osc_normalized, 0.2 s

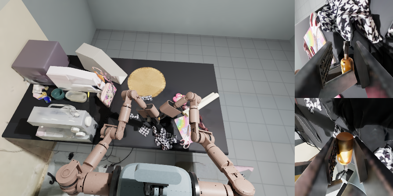R 498 -28 121, -23 60 -77, -12 -80 -58, 21. L 453 -9 143, -26 -54 -80, 13 80 -58, 29. Camera 6 37 1299, 49 3 -87, 8 -100 1

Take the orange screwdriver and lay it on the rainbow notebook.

[0.000, 0.000, 0.000, 0.000, 0.000, 0.000, 0.72, 0.080, 0.195, 0.170, 0.120, -0.133, 0.012, 0.56]
